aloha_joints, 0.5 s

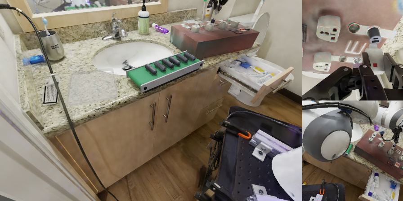R joints -29 34 -31 -89 -8 137 65, 658 404 177, 45 -12 -88, 39 92 8, 23. Camera -309 314 354, 65 30 -70, 45 -89 4
[-0.499, 0.589, -0.539, -1.558, -0.142, 2.396, 1.141, 0.27]

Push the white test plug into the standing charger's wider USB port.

[-0.410, 0.672, -0.633, -1.564, -0.292, 2.490, 1.222, 0.00]
